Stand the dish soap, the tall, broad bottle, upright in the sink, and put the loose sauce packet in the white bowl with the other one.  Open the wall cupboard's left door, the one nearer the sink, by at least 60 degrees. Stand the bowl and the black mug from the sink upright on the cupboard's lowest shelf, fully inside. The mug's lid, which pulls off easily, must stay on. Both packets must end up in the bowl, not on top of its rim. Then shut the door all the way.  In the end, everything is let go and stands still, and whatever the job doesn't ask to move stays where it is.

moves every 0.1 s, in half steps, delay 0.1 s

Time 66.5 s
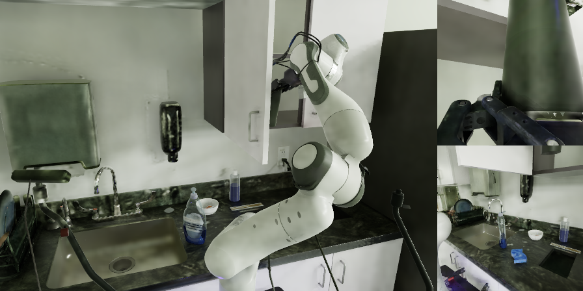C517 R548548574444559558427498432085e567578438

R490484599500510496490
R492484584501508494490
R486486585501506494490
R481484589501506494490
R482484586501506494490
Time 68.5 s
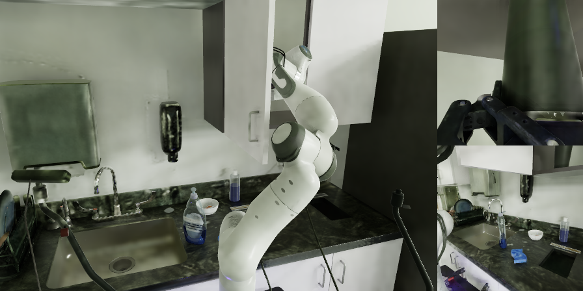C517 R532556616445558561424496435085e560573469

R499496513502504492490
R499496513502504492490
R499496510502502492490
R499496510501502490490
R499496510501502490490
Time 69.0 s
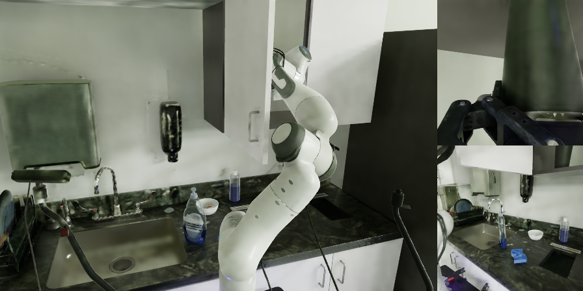C517 R532556616446557561424496436085e559573469

R499496510501502490490
R499496510501502490514
R501496509501502490500
R502496506502502492500
R505494504501502494500
R507494500
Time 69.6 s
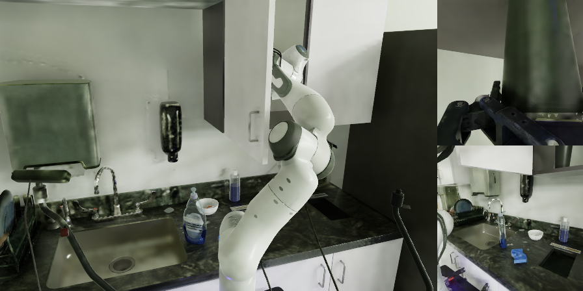C517 R531556617448559562423498436088e558572470

R509498499
R506500498
R503502498
R501504497
R498504497
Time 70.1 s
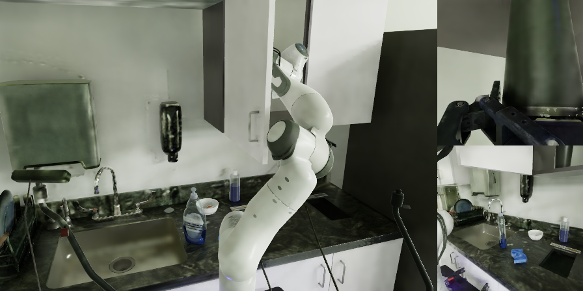C517 R532555618449559563422500437088e557571470

R498504497
R498504497
R498502497
hold
hold
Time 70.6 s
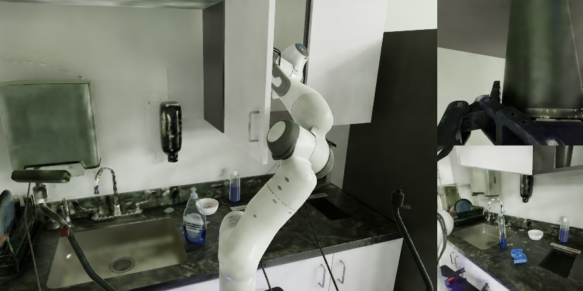C517 R532556617449560562422500437088e557571470

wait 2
R501496494
R506492491
R508490487
R511486483
R511484483
R511484481
R512484478
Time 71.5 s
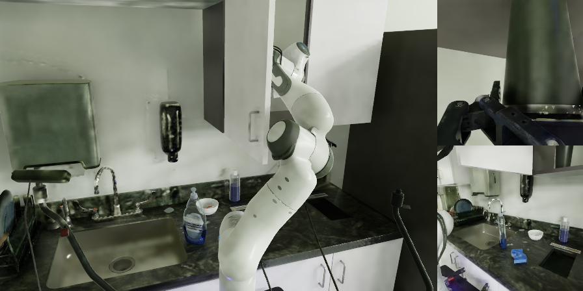C517 R533555617449560562422500437088e557571470

R512484478
R514482474
R515480471
R516476470
R517474467
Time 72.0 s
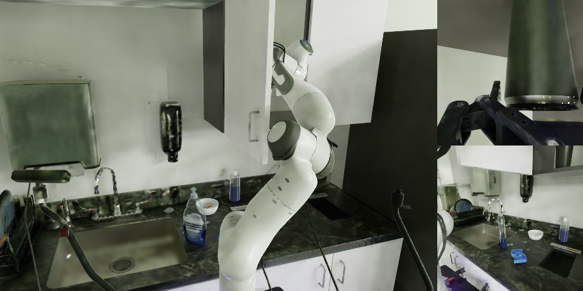C517 R535552614449560562422500437088e557571468

R523472459
R531470452
R530480447501496502460
R528490444501496502460
R514516448500494504460
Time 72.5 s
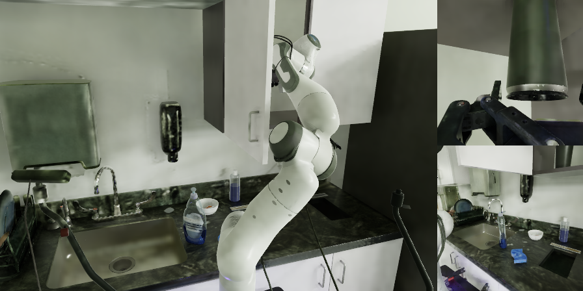C517 R542548607449560562423500437071e559572464

R501540454500492504466
R486572459502490506480
R473590462500488507491
R469590467503490508500
R467592467504490509500
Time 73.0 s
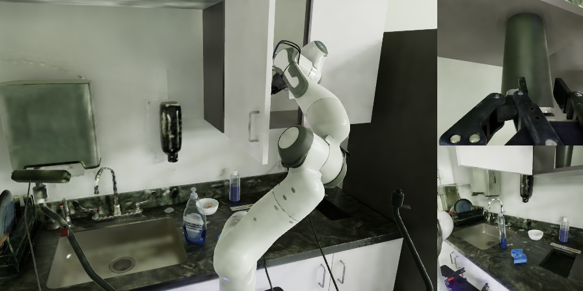C517 R543556601446560559425498434036e563574458

R467594467504490509500
R467596464504490509500
R473572470505492508500
R474572467505492508500
R474576464504492509500
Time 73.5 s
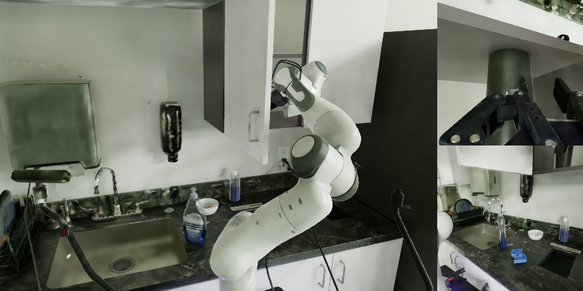C517 R539573597440558555430496428036e570580450

R473588462503492508500
R479572468503496508500
R478576469504496507500
R478582469505496508500
R477594468507494507500
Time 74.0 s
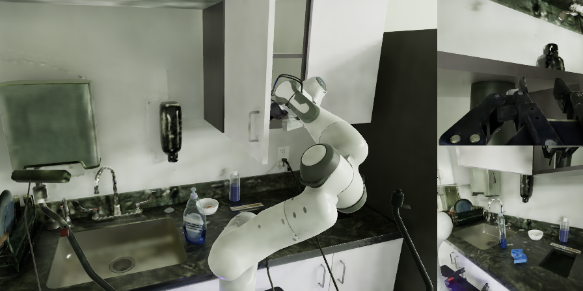C517 R536585593436556552434494425036e574585444

R483578473504496507500
R478580474507496507500
R476582475508498509500
R473594472509498511500
R478576474508498509500
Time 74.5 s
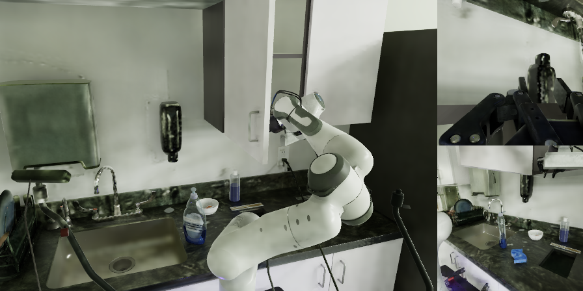C517 R532598590432554550438494422036e578590441

R475578473509498511500
R471578474512498511500
R467588474515500512500
R472572475512500511500
R468572473513500513500
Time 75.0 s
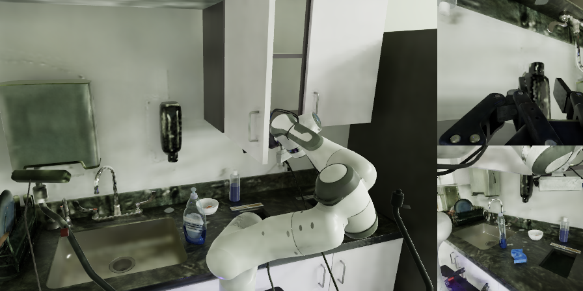C517 R526614588428548551441497420036e582598437

R467572474515500512500
R462582475518500512500
R470566476515502512500
R466566477515500512500
R464566481517500511500
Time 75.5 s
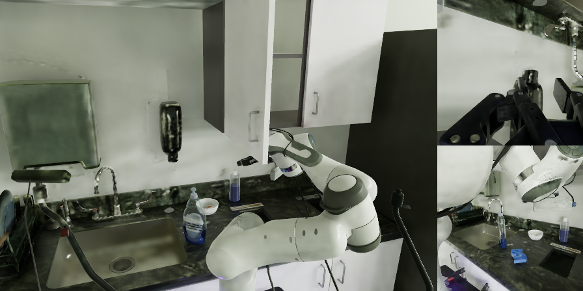C517 R520627587426542552443501418036e586606436

R459576484518500512500
R465558487515500512500
R460558493514498510500
R457558499513496508500
R454568506513496506500
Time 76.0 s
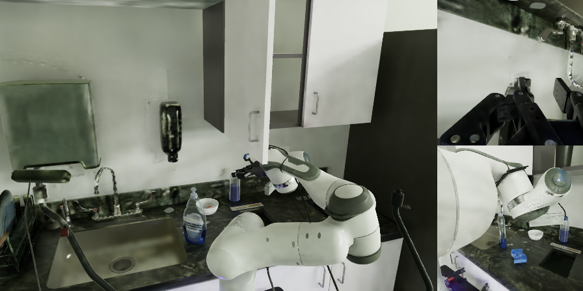C517 R515639586424537553445506417036e588613437

R463554505509498506500
R460556509509496503500
R459558514508496502500
R458568520508494497500
R468552516507496500500
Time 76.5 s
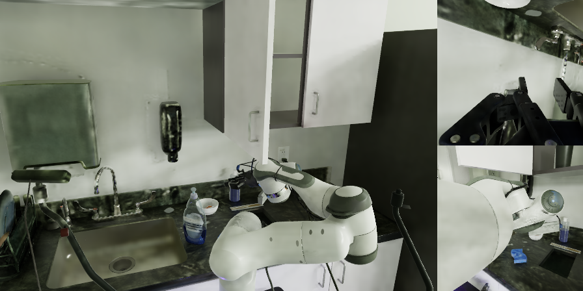C517 R506651588421536550450511414036e591618445

R469552525505496497500
R472554535505494492500
R471564543502492489500
R481552536502496492500
R479558542501496487500
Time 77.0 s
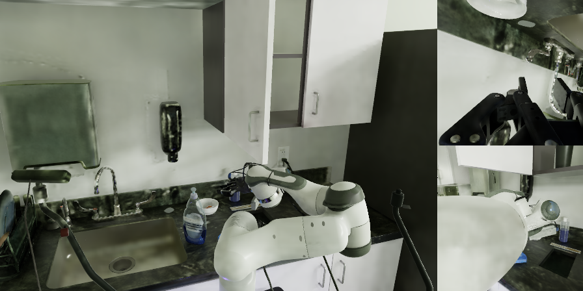C517 R496662593419539544459516410036e591620458

R479562545501496483500
R478572547500494478500
R487560539500496481500
R492558539499498479500
R500554536499498479500
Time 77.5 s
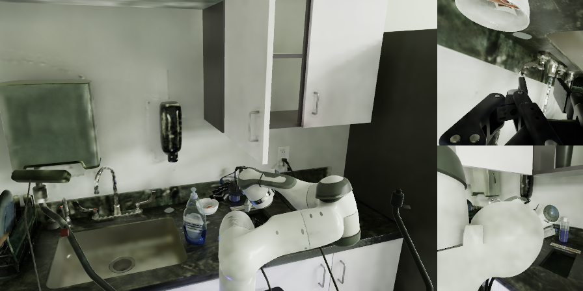C517 R488671599419543539466519408036e589621471

R506552532500500478500
R509548528499500479500
R511542524500500481500
R518530517499502484500
R521526515500504486500
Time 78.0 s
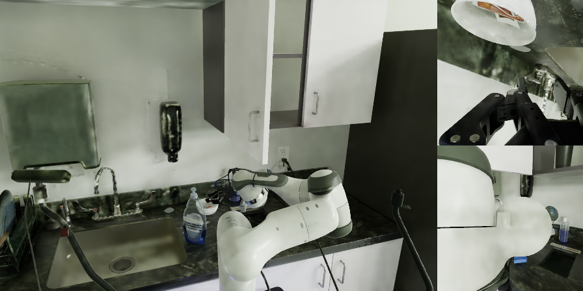C517 R484678604420549535472522406036e586620480

R523524514499504487500
R522526512499504487500
R520526513499504487500
R520526513499502487500
R520524513499502487500
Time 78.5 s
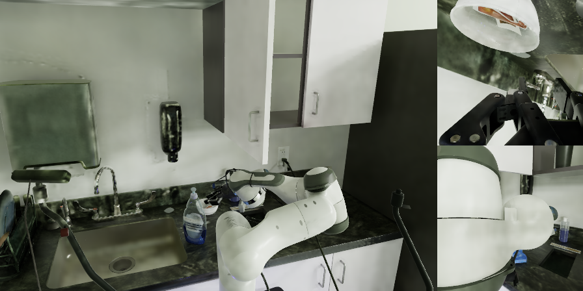C517 R482681605421551534474523406036e584619484

R524518511500504488500
R528514506500504488500
R531512504501504490500
R532510501499506491500
R532510501499506491500
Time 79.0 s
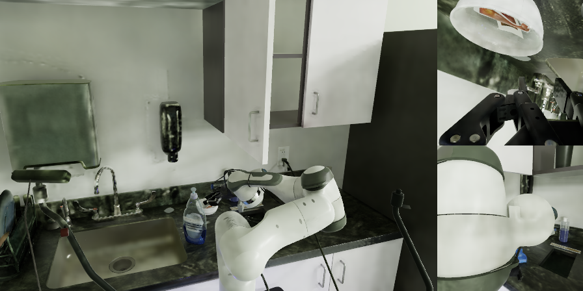C517 R481682607422553533476523406036e583619486

R532510501499506491500
R529506500499506491500
R522502500498504494500
R512498497
R504498495
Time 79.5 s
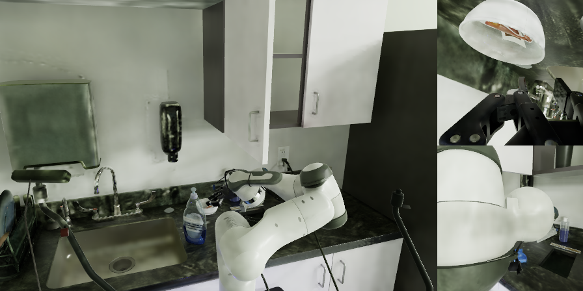C517 R485684608425556534476525406036e583616486

R498498494
R494498494
R494498494
R494498494
R495498496
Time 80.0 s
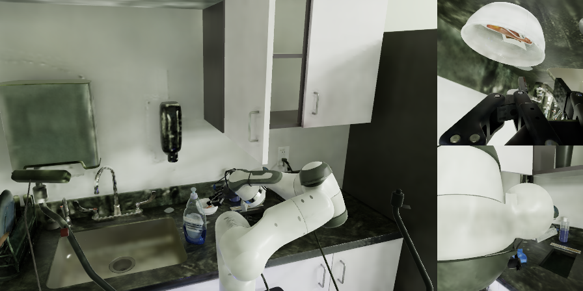C517 R485684607425557535475524406036e582615485

R496498498
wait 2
R498496501
R498496501
R498496501
R497496502
R497496502
R497496502
R497496502
R487514506
R478530510
R466548517
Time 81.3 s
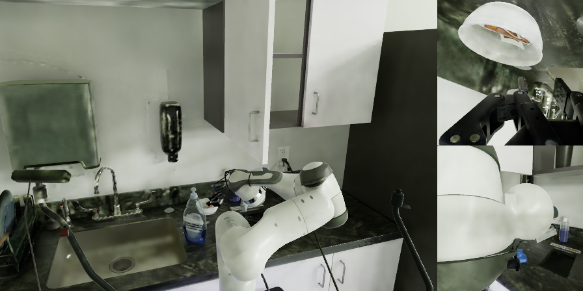C517 R485684607425557534475524406036e582615486

R458564523
R455566527
R461562532
R471554536
R476550537
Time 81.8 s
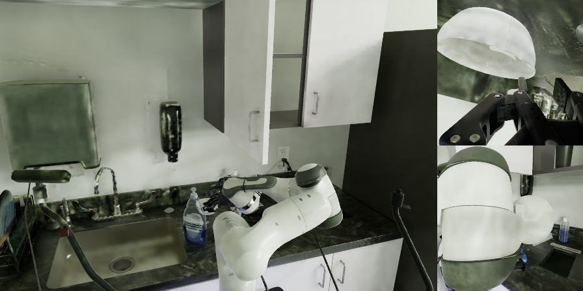C517 R478692607424556534474522406036e580619491

R487538532
R494528528
R502520525
R505514523
R507514522505500497464
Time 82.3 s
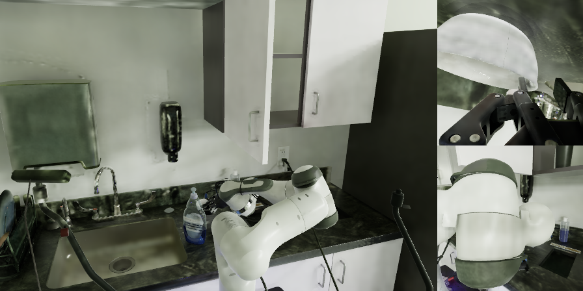C517 R475696609424555534474522406036e579622495

R506514520505500497464
R504514517503500498466
R499510513503498498481
R497506507502498499492
R499506503502498499492
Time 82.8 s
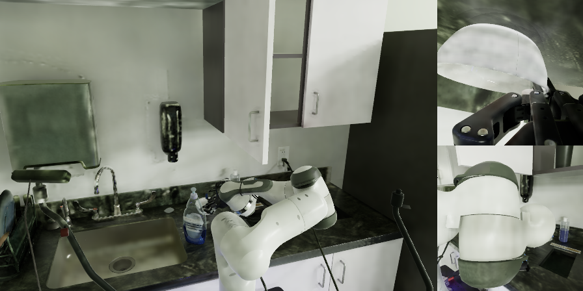C517 R475697611425555535473523406009e578623496

R500506500502498499492
R502506499
R502506499
R502506499
R502506499
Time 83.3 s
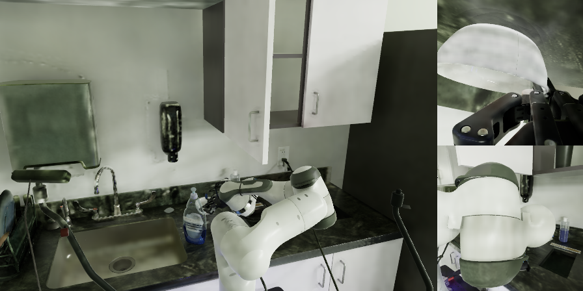C517 R475697612424555535474524407009e578623497

R503488498
R503472498
R503444498
R502416496
R502404496
R505404492
R508430487493502497492
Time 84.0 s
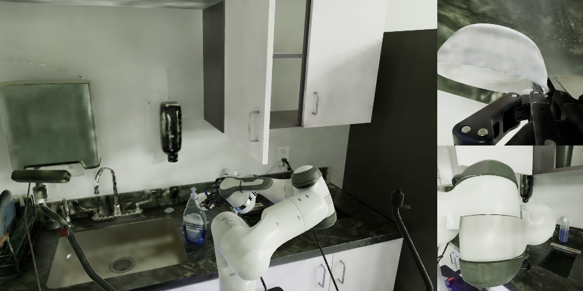C517 R474690613423553536475526407008e578622496

R508454483492502495492
R506470480491502494492
R503474479491502494492
R503474479492502495492
R503474479492502495492
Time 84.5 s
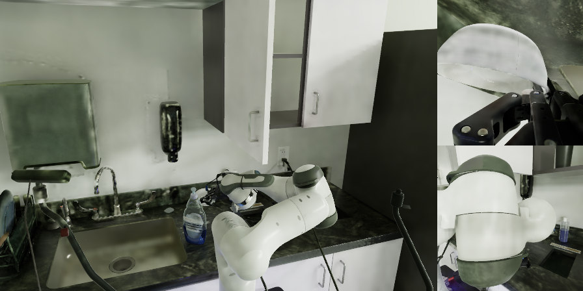C517 R475686614423553536474526407008e579620495

R504476481494500494492
R507482481494500494492
R508490487497500495492
R507496493
R504500500
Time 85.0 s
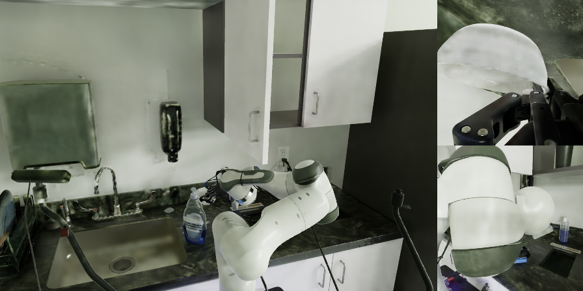C517 R475683611424556534475524406008e578616493

hold
R499500506
R497502507
R497502507
R497500507
R497502507
R497500507
R497500507
R497500507
R497500507
R497500507
R497500507
R497500507
R499500506
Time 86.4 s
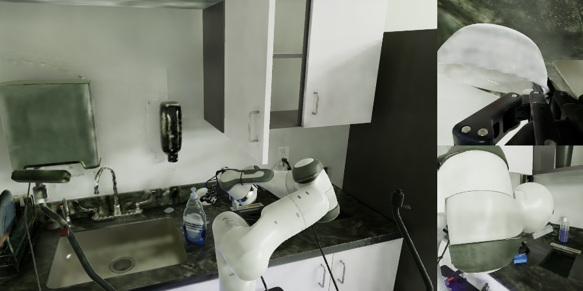C517 R476683611425556534474523406008e578615493

R499500506
hold
hold
hold
hold
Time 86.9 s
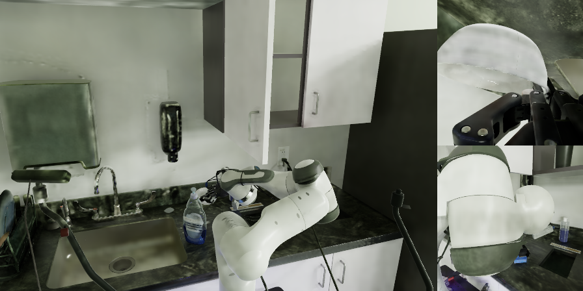C517 R475683612424555535474523406008e578616493

hold
hold
hold
R518490495500504500492
R535476492500508500492
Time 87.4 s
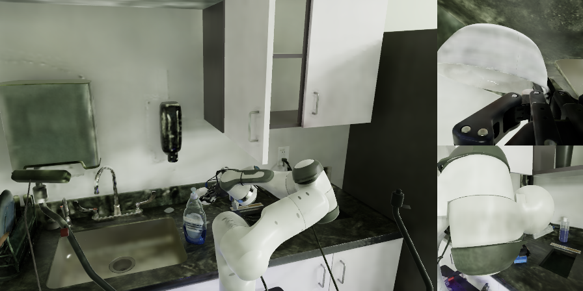C517 R475683612424555535474524406008e579616493

R566452484499514498492
R592430473499518498492
R614408459496524498492
R624402446493526497492
R627406435490528495492
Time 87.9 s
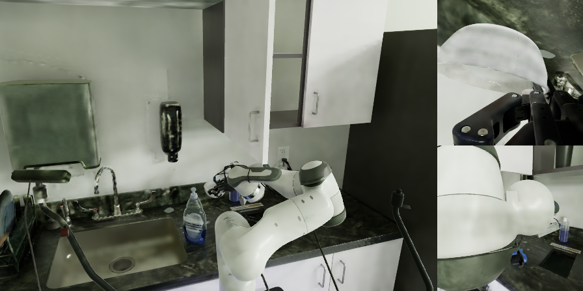C517 R491670614427551546463528411008e583613482

R622414431487526494492
R617420431484526494492
R612424434484526494492
R609426437484526494492
R607428440482528495492
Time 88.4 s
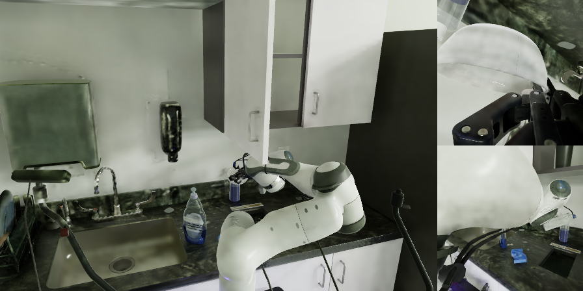C517 R514651609435550557450529418008e586606462

R602428441482526495492
R599428443482526495492
R593424442483524496492
R590422444482522498492
R585416447482520498492
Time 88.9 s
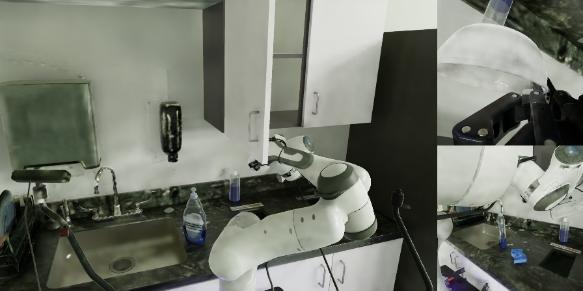C517 R537632602445550567438529427008e584600443

R586412452482520498492
R580406455483518499492
R574402457483516499492
R568400458483514499492
R561396458483512499492
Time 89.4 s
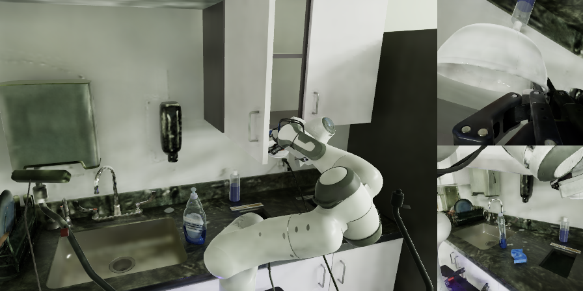C517 R556610594452550572431529434008e580597431

R549398468483512499492
R538400478482510502492
R521404503482508502492
R508406523481506500492
R489404550483506499492
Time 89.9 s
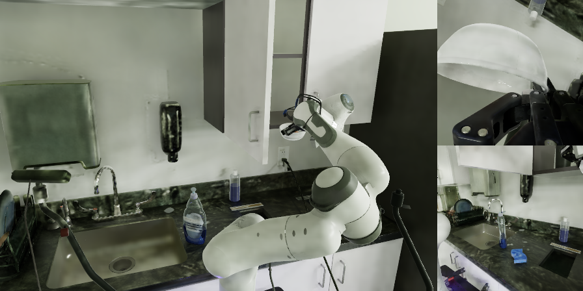C517 R570586587455550574428528437008e577593430

R475400571483504499492
R463416579483504499492
R457432580483504499492
R453464583484504498492
R448488586484504498492
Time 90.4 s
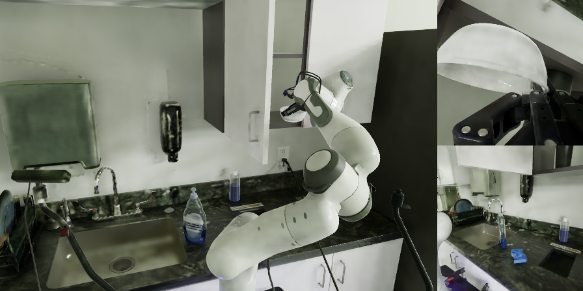C517 R568569598455551574427528437008e575586443

R441508589484504498492
R436518592486504500492
R438518585488506500492
R437516586490506499492
R441514581490506499492
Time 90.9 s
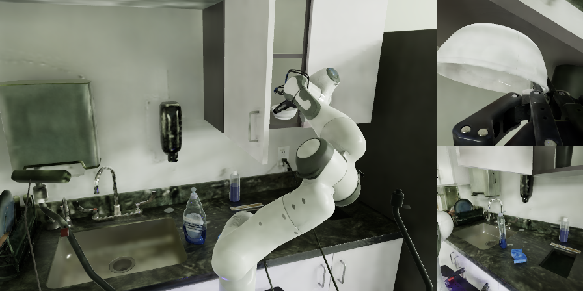C517 R562572612455552572428526436008e573583455

R450508566490506499492
R453506557490508499492
R459502548492508498492
R465500537492508498492
R467504533491508497492
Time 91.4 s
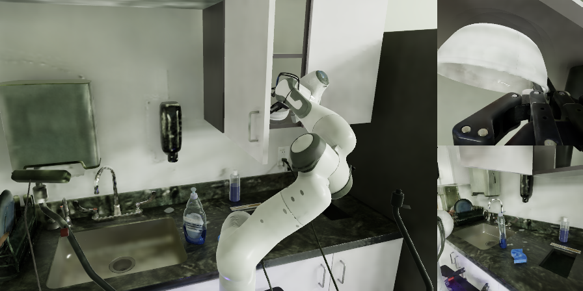C517 R556575622454552572428525435008e571582464

R468504528491508497492
R469504525492508495492
R471504521493508497492
R473506517493508497492
R475510514493506497492
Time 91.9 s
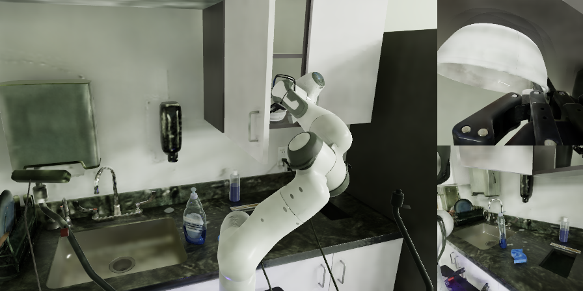C517 R554577626454553572428525435008e570582467

R476514511491506497492
R477512508492506495492
R476512506491506497492
R476512506491506497492
R474512505491506497492
R474512505491506497492
R474512505491506497525
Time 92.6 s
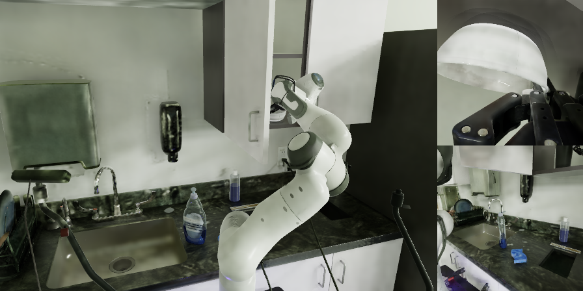C517 R554577627454552572428525436008e570582468

R477512505492506495525
R482512502492504495525
R488512500493504497514
R493508497
R498504497
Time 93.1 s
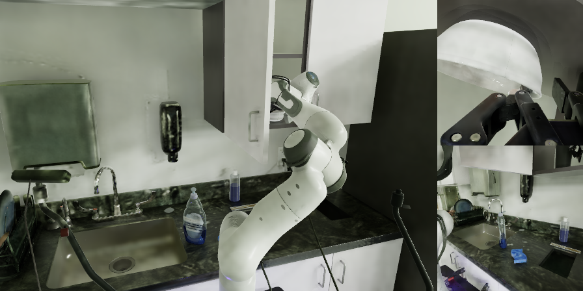C517 R551578628457555571427524437033e568580469

R500500496
R502498496
R502498496
R502500496
R502500496
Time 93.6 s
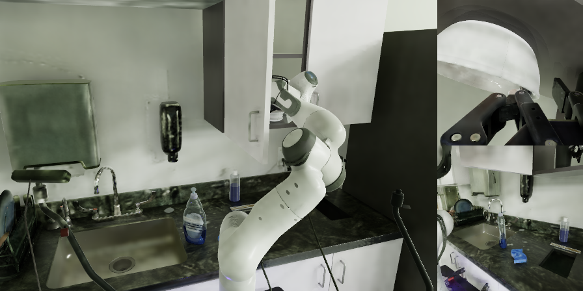C517 R551579628457556571426524437033e567579469

hold
hold
hold
R496498498
R496498498
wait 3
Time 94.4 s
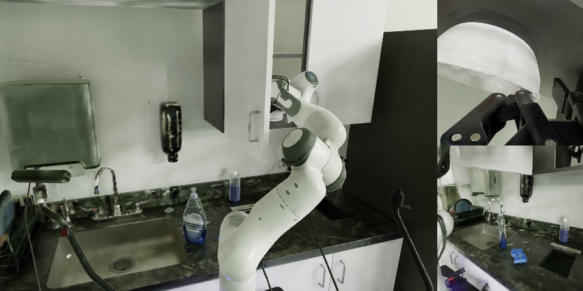C517 R551579628457556571426523437033e567579468

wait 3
R508484487
R515470476
R526450459
R532438446
R535436432498498501467
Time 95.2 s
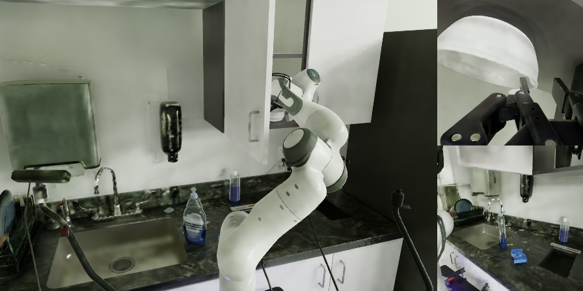C517 R553573623457555572426524438033e567579464

R535436425499500503467
R527450416499502506469
R520466409498504508484
R509484415497504509500
R504494411496504512500
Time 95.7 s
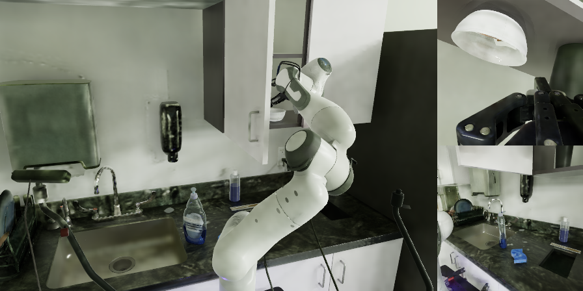C517 R558564611458554573424524439000e567577455

R501494406496504517500
R500490400498504518500
R499490415500502519500
R499486410503500519500
R498486406501500521500
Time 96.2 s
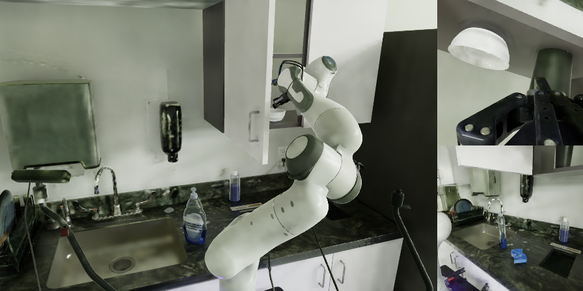C517 R559563596461555574420520443000e565576440

R499482396502500522500
R499482410503500519500
R500482405503500519500
R500482400503502519500
R500482393501502521500
